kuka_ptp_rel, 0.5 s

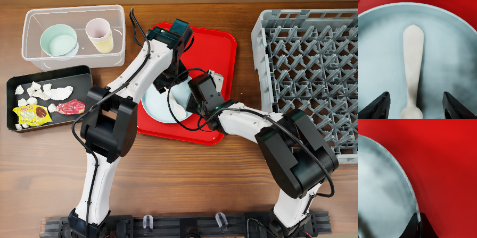R joints 31 111 55 -1 9 45, 381 -45 23, 53 16 -83, -21 -93 -32, 3. L joints -26 135 115 -69 -1 -54, 414 45 66, 3 0 -100, 49 -87 1, 48. Camera 17 27 914, 32 -1 -95, -3 -100 0

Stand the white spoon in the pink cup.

R: GRIP(0.0)
L: PTP_REL {A1 0.04, A2 -0.27, A3 -1.31, A4 0.68, A5 -0.19, A6 0.15}
L: GRIP(47.7)
